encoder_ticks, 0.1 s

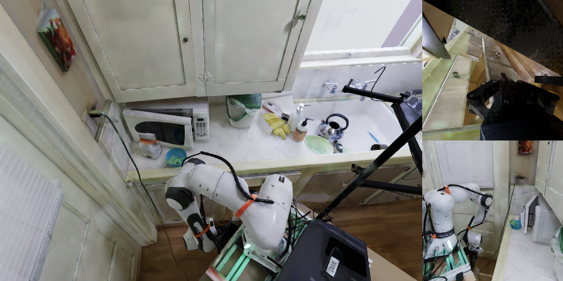R joints 16 84 5 -114 -52 116 86, 109 -75 -255, -45 -85 -28, -23 42 -88, 0. Camera -25 336 1051, 41 -47 -78, -75 -66 0
2233,3006,2106,749,1457,3371,3030,0

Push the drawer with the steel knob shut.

2255,3022,2100,765,1449,3370,3035,0
